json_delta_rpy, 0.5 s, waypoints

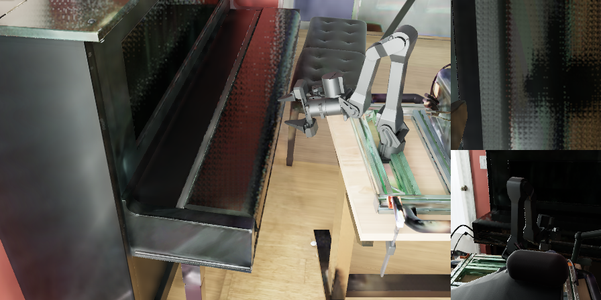R 313 -158 62, 89 -33 -32, -31 7 -95, 82. Camera 462 1209 918, 3 -80 -60, -100 -3 0

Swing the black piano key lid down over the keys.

{"arm": {"position": {"x": -9.8, "y": 2.6, "z": 21.4}, "rotation": {"roll": 0.6, "pitch": 1.7, "yaw": 0.1}}}
